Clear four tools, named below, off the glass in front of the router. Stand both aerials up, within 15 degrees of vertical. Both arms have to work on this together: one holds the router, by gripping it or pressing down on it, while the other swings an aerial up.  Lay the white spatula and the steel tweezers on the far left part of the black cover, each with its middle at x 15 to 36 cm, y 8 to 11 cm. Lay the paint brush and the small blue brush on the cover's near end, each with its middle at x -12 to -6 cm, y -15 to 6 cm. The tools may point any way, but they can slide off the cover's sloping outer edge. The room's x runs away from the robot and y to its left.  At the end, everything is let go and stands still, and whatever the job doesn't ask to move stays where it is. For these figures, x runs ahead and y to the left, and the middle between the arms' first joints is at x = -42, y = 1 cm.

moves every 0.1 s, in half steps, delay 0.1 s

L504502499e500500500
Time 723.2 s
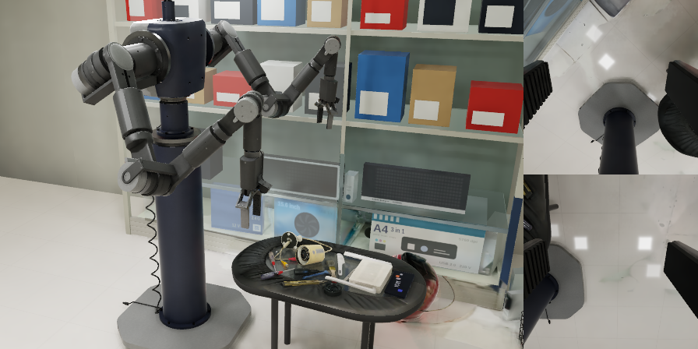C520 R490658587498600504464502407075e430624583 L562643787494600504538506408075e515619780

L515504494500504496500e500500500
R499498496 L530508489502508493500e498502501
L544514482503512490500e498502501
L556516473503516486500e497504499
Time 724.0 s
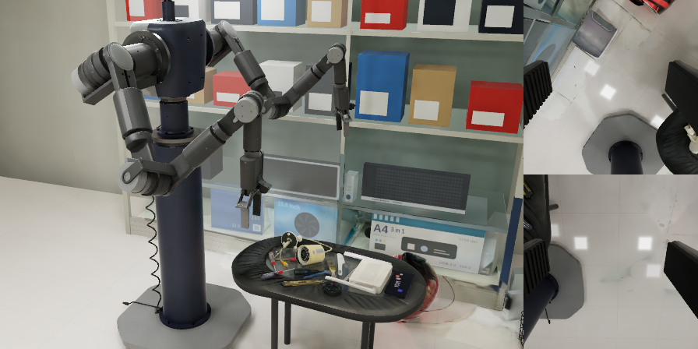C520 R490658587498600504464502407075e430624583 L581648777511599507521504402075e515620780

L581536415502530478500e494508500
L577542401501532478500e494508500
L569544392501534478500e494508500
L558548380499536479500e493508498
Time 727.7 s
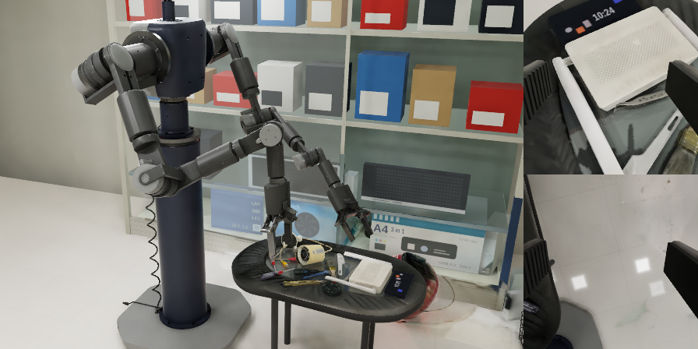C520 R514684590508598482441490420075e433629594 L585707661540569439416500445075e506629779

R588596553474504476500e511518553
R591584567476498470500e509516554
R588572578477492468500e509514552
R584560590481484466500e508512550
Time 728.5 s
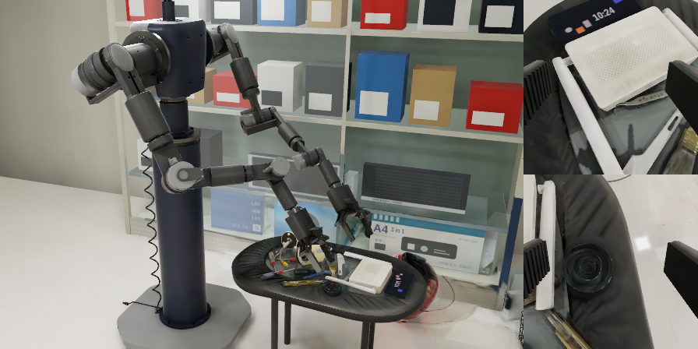C520 R551711621553575461444496417075e436634613 L585707661540569439416500445075e506629779

R527514573499484485500e502502523
R515508546501490491500e500502513
R502504518e500500504
hold
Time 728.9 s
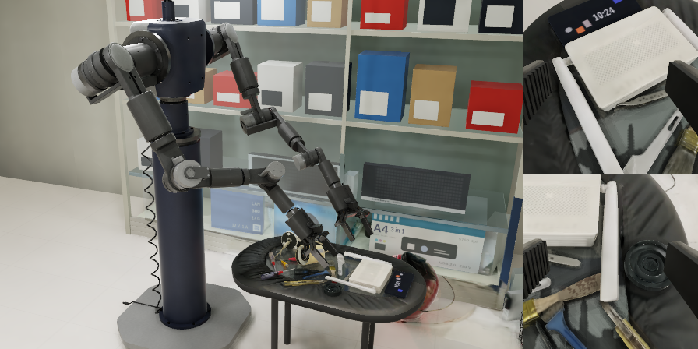C520 R556714633564569466453500412075e436635617 L585707661540569439416500445075e506629779

hold
hold
hold
R498512501500500500463
R494524500500500500463
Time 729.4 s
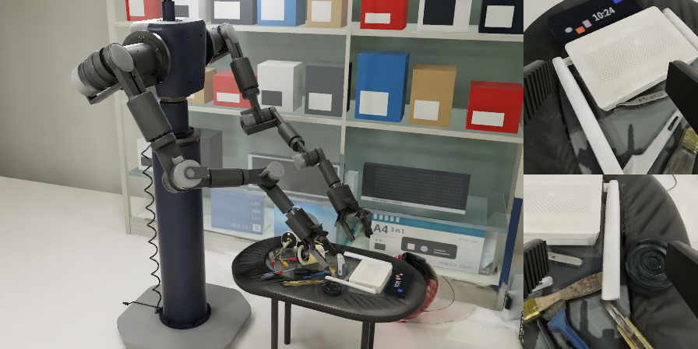C520 R556714634564569467453501412070e436635617 L585707661540569439416500445075e506629779

R492528501499500503473
R492526501499500503493
R496516501500500500505
R496514501
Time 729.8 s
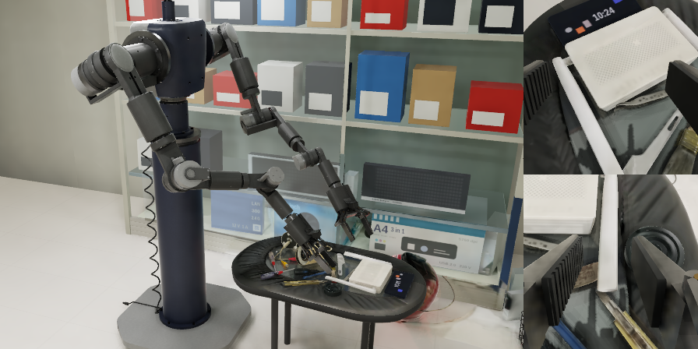C520 R554719634563570466453500412035e435636619 L585707661540569439416500445075e506629779

R494518502
R494518500
R496510501
R498510501
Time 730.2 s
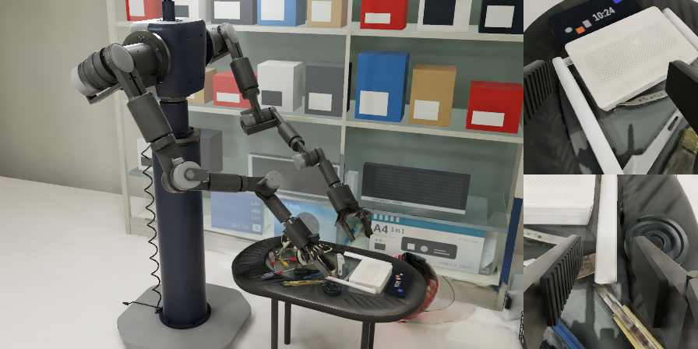C520 R553722634563570466453500412036e435636620 L585707661540569439416500445075e506629779

R498512501
R496514500
R496512500
R498508501
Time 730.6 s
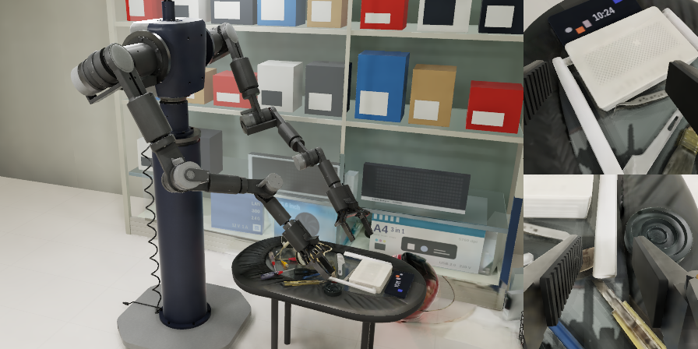C520 R553725634564569466453500412036e435637621 L585707661540569439416500445075e506629779

R500508500
R501508502
R498508501
R500508500
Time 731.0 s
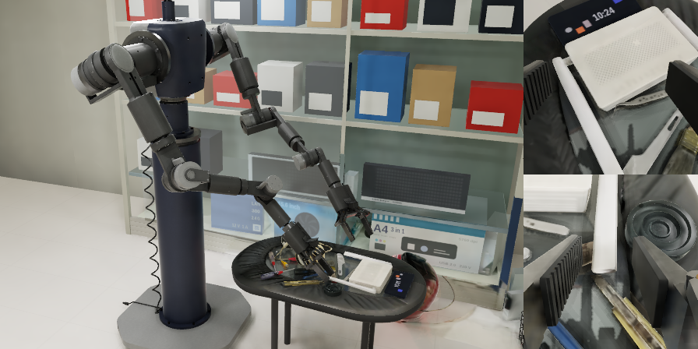C520 R553727634564569466453500412036e435637622 L585707661540569439416500445075e506629779

R500506500
R500506500
R500506500
R500504500
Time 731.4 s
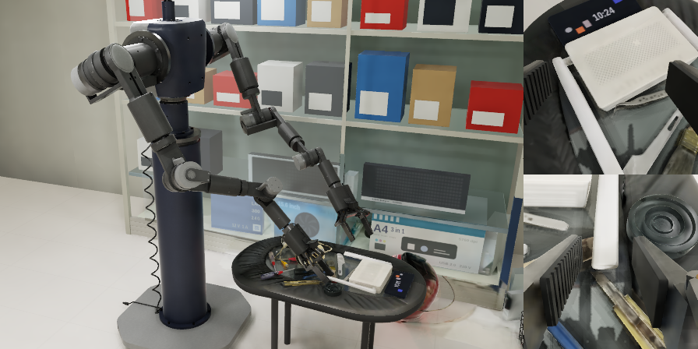C520 R553728634564569466454500411036e435637623 L585707661540569439416500445075e506629779

R500504500
R500502500500502500464
R500500500500502500464
R501500502500500500477
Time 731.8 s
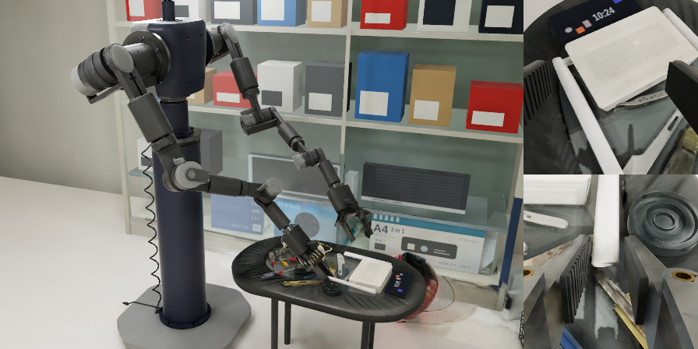C520 R553729634564569466453500412020e435637623 L585707661540569439416500445075e506629779

R500500500500500500484
R500500500500500500484
R500500500500500500484
R498500501
R497500503500498500490
R497500503
R497502503500496500490
R497500503
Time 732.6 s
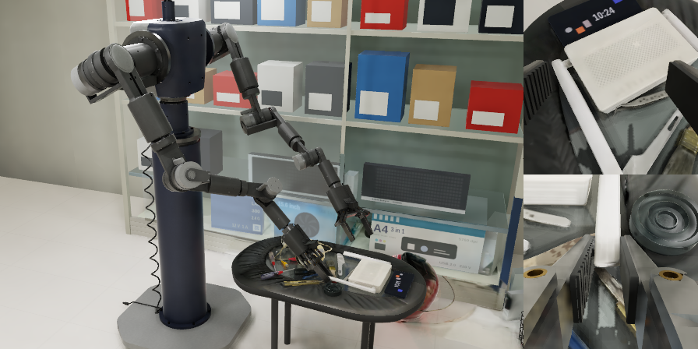C520 R553729635564570467454500411017e435637623 L585707661540569439416500445075e506629779

R496500501
R495502504500496500490
R496500506
hold
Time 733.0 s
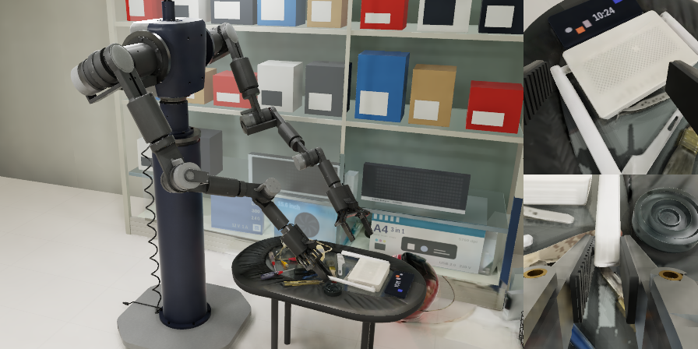C520 R552729636565569468456500410017e434637622 L585707661540569439416500445075e506629779

hold
hold
R500500500500500500514
R500500500500500500512
R500500500500500500510
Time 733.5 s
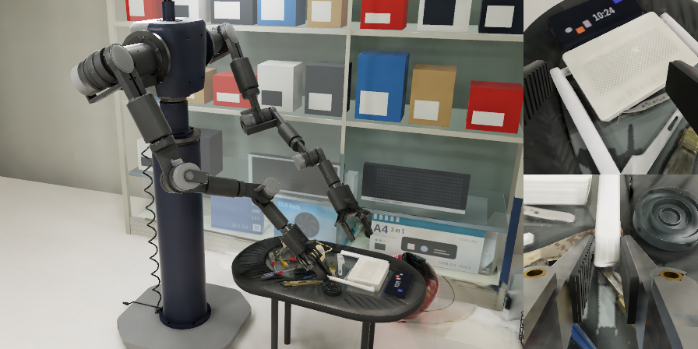C520 R552729636565569469456500410017e434637622 L585707661540569439416500445075e506629779

hold
hold
hold
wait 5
L502512499500500500460
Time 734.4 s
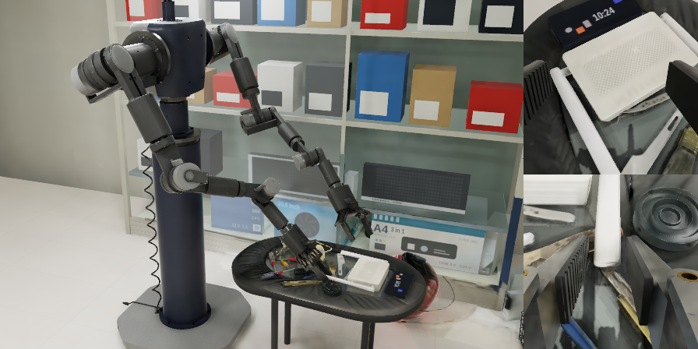C520 R552729636565569469456500410027e434637622 L585707661540569439416500445075e506629779

L504524499500502500460
L504522499500500500460
L504520500500500500460
L501524497500500500476e516484490
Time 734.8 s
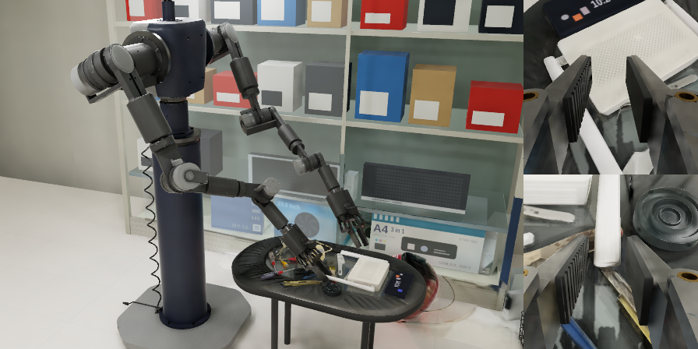C520 R552729636565569469456500410027e434637622 L584712661539569439416500446025e506628778

L502522499500500500492e516482490
L505522502
L504520500
L502518499
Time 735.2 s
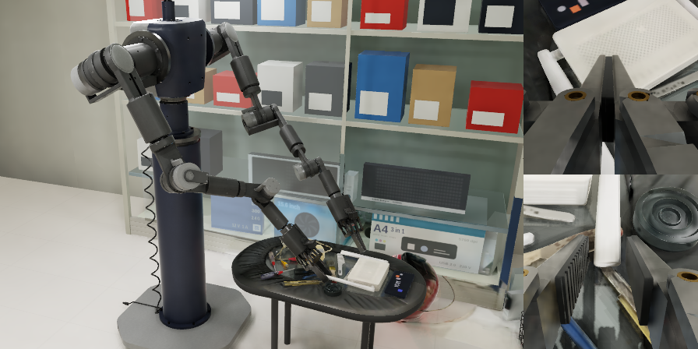C520 R552729636565569469456500410027e434637622 L585717661539568439416499446000e508625775

L501512497
L501512497
L501514497
L502514499
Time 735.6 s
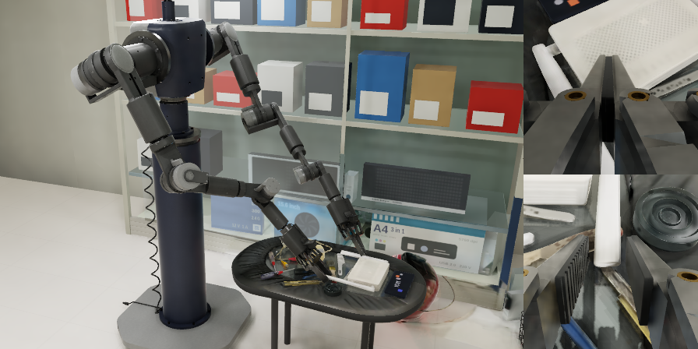C520 R552729636565569469456500410027e434637622 L585720661539568438416500446000e508622770

L502510499
L501508497
L501506497
L498504501
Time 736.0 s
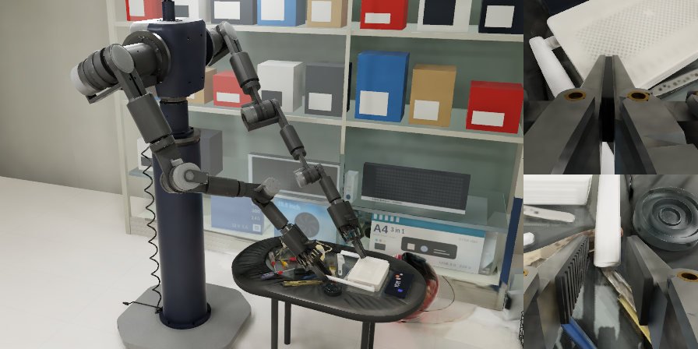C520 R552729636565569469456500410027e434637622 L586722661539568438416499446000e508618765

L497506503
L495508504
L497508503
L499506503
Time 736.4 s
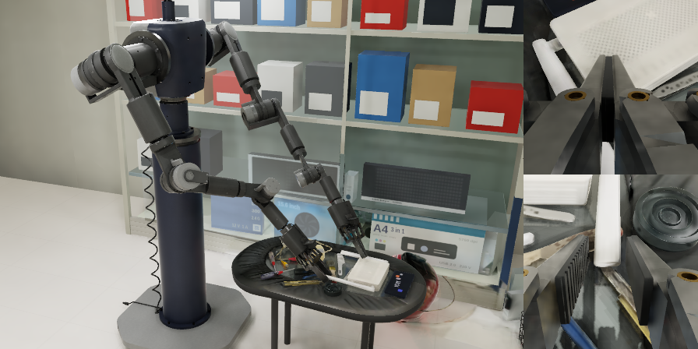C520 R552729636565569469456500410027e434637622 L586722661540568438416500446000e508617764

L499504503
L499504503
L497506503
L497504503
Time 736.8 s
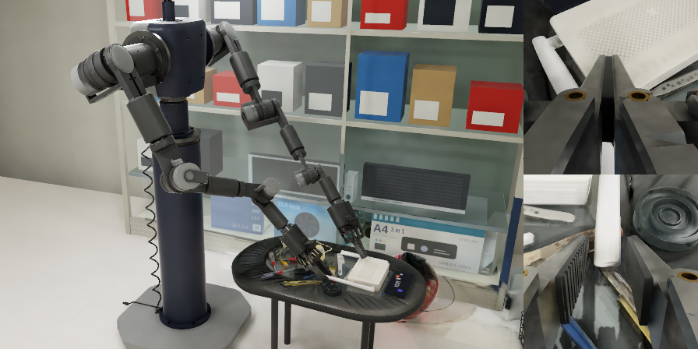C520 R552729636565569469456500410027e434637622 L586723661540568438416500446000e508618764

L499504503
L499504503
L499502503
L497504503
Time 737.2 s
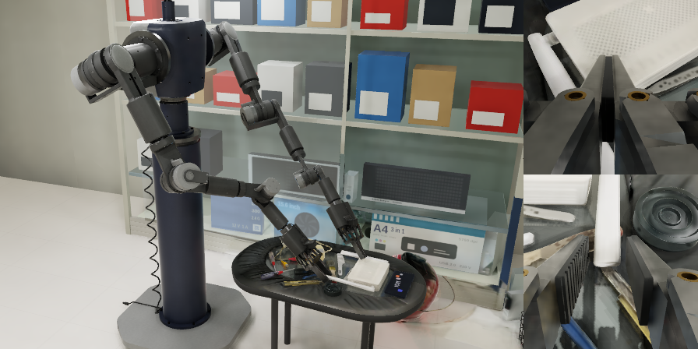C520 R552729636565569469456500410027e434637622 L585723661540568438416500446000e507618765

L497506503
L500506504
L499504503
L497506503
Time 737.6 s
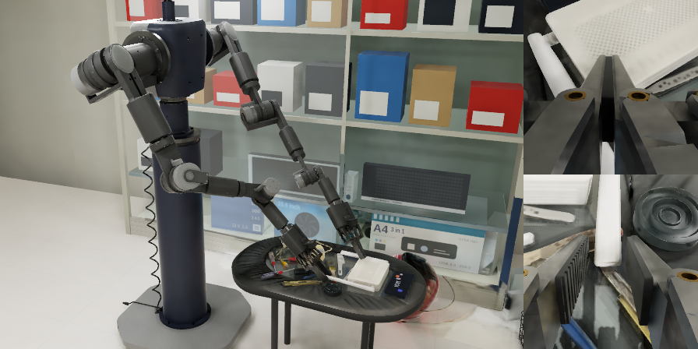C520 R552729636565569469456500410027e434637622 L585723661540567438416500446000e507619765

L497506503
L497504503
L499504503
L499504503
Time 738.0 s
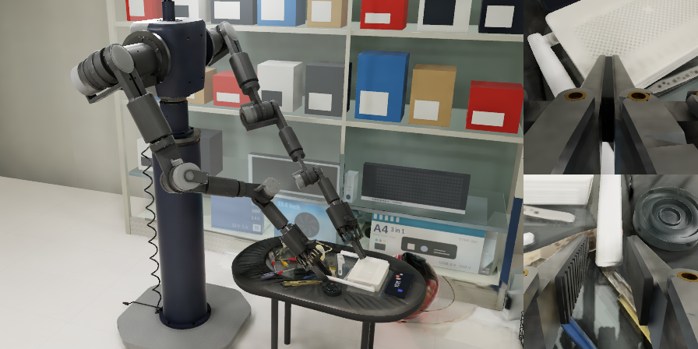C520 R552729636565569469456500410027e434637622 L585723661540567438416500446000e507619765

hold
L499504503
L499504503
L499504503
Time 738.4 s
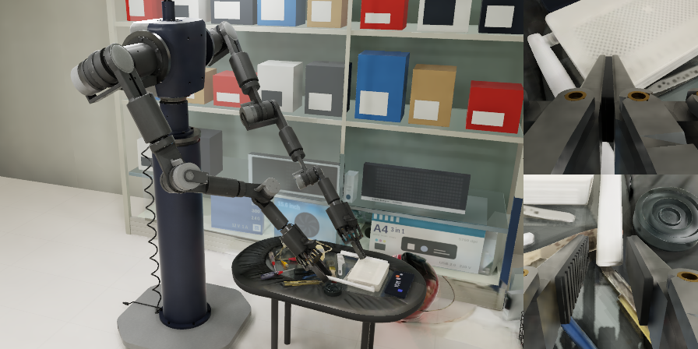C520 R552729636565569469456500410027e434637622 L585723661540567437416500446000e507619765

L499504503
L499504503
L499504503
hold
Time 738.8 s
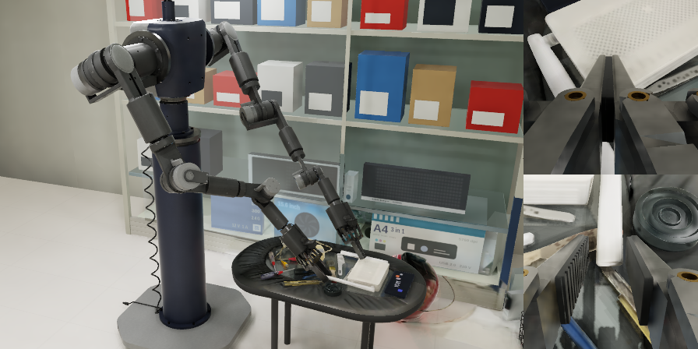C520 R552729636565569469456500410027e434637622 L585723661540567437415500447000e507619765

L499504503
L499504503
R503500497 L499504503
R506500493 L497504503
R504498494500498500487 L499504503
R501498497500498500487 L499504503
R501494497500500500491 L499504503
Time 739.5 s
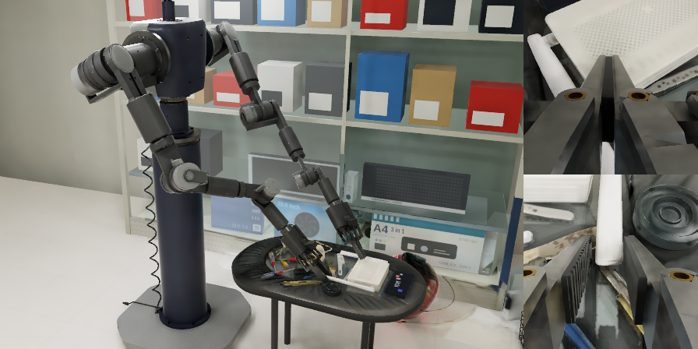C520 R552729636565570469457500410023e434637621 L585723661540567437415500447000e507619765

R502492499 L498506505
R504482499 L499504503
R504474499 L499504503
R505474496499500498506 L499504503
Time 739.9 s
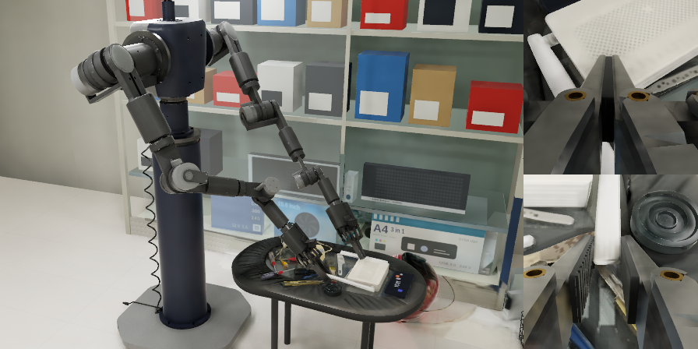C520 R552727635564570469457500410018e433637620 L585723661540567437415500447000e506619765

R505474496 L499504503
R507474495 L500506504
R509472497 L499504503
R509470497 L499504503
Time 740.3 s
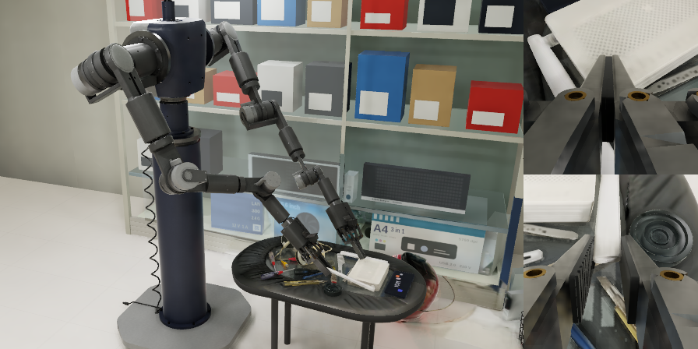C520 R553722635564570469457501410018e434637617 L585723661540567437415500447000e507619765

R511472494 L499504503
R511472494 L499504503
R512472493 L497506503
R511480496 L500504504
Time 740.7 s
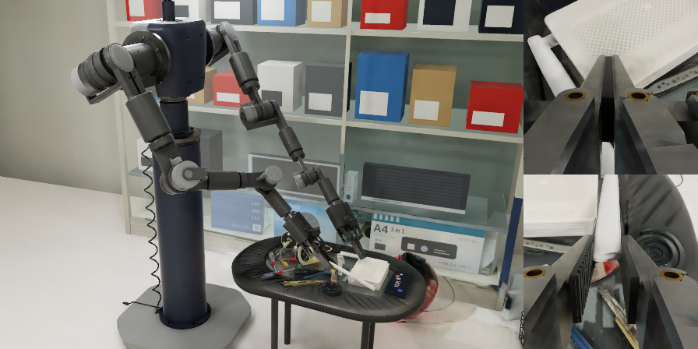C520 R554716635565570470457501410018e435635615 L585723661540567437416500446000e507619765

R508486497500500500514 L500504504
R504490499500500500512 L497504503
R498504501500500500509 L497506503
R489518504 L500504504
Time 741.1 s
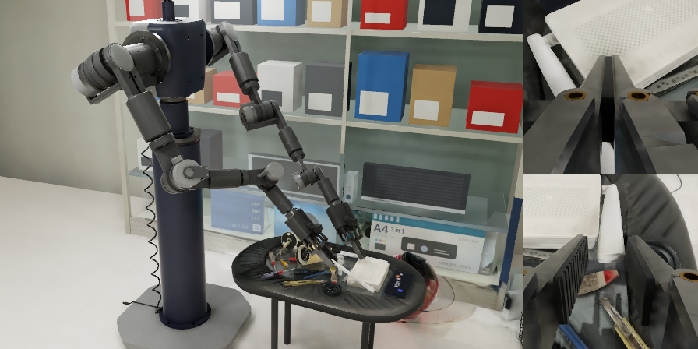C520 R556714634565570469457500410028e435635615 L585723661540567437415500447000e506619765

R485524506
R484526508
R484524508
R488518507 L499504503
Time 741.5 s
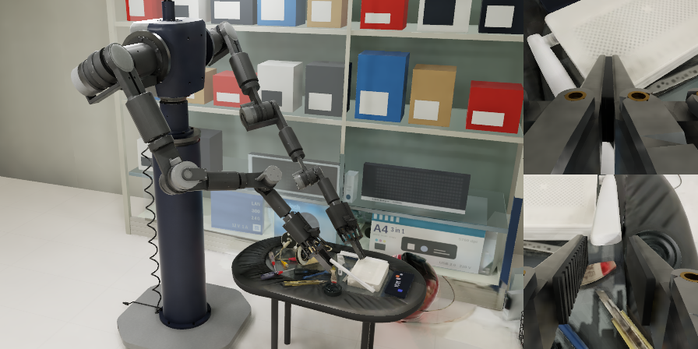C520 R553717634565569469457500410028e434636615 L585723661540567437415500447000e507620766

R495510504500500500472 L499504503
R498504501500500500472
R500498500500500500484
R502494499
